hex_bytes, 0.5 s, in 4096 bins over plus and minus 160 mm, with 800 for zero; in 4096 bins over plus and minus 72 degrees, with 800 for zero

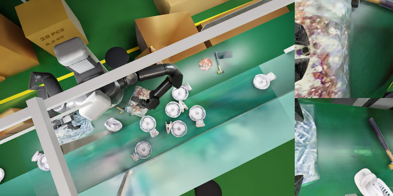R -581 1260 -21, 32 94 14, 42 0 -91, 92. L -86 1408 140, -36 92 17, 43 0 90, 21. Camera 1441, 0 99 13, 100 0 0

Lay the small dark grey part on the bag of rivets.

80080080080080080000082280A7B18077F9803BEE
